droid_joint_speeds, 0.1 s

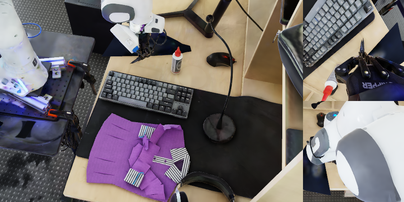R joints 39 14 -16 -144 9 157 -32, 433 168 61, 0 -1 -100, -72 70 -1, 15. Camera 608 -701 1120, -8 52 -85, 99 16 1

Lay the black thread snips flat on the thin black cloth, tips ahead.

[-0.11, -0.02, 0.21, 0.05, -0.13, -0.07, -0.95, 0.84]
